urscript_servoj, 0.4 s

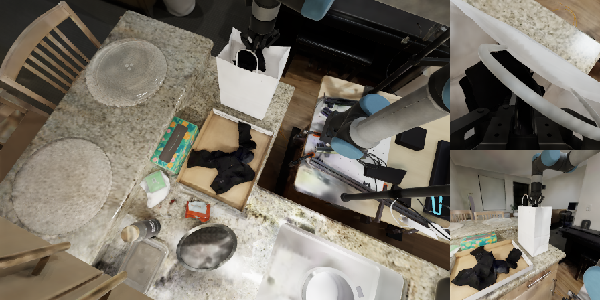R joints -193 -93 98 -96 -90 47, 490 28 220, 0 0 -100, -86 -51 0, 11. Camera 374 564 827, 11 -24 -96, -91 -41 0
servoj([-3.3602, -1.6154, 1.7142, -1.6740, -1.5741, 0.8218])
rq_move(222)

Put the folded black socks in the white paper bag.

servoj([-3.3597, -1.5999, 1.7972, -1.7686, -1.5749, 0.8214])
rq_move(255)
